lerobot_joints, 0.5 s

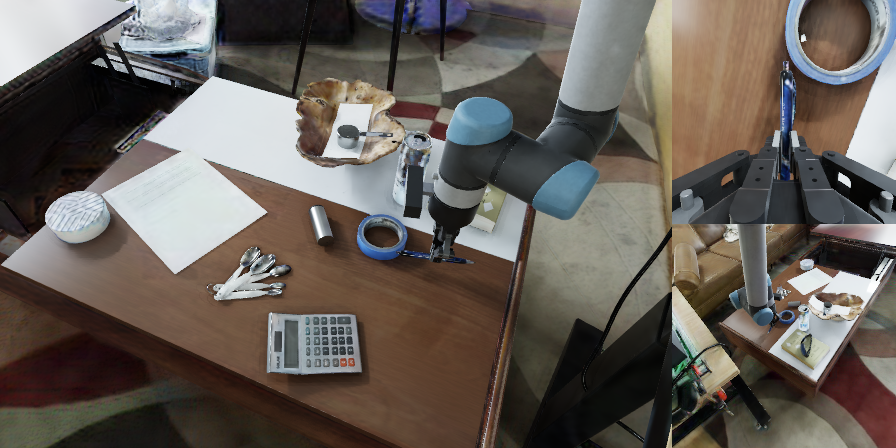R joints -184 -2 102 -190 -90 -32, 462 103 48, 0 0 -100, 46 -89 0, 7. Camera 337 610 691, 37 -53 -76, -81 -59 3
{"j1.pos": -184.0, "j2.pos": -1.7, "j3.pos": 102.1, "j4.pos": -190.2, "j5.pos": -90.2, "j6.pos": -31.5, "grip.pos": 8}

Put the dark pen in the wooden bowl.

{"j1.pos": -185.8, "j2.pos": -11.4, "j3.pos": 101.9, "j4.pos": -182.7, "j5.pos": -89.5, "j6.pos": -18.8, "grip.pos": 0}
